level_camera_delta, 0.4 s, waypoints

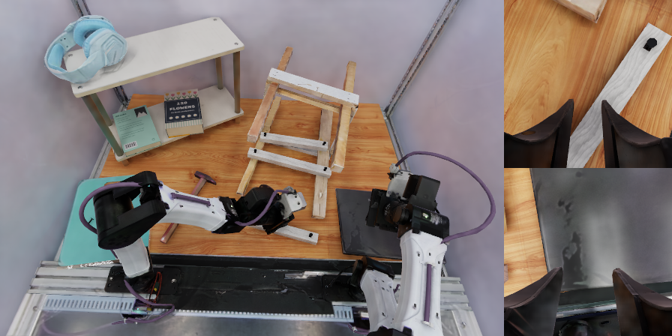R 380 718 323, 11 82 56, 98 0 -20, 52. L 121 787 351, 77 57 29, 31 6 -95, 23. Camera 846, 2 82 57, 100 -3 0

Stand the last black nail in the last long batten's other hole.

R500500500 L352487584499487532501
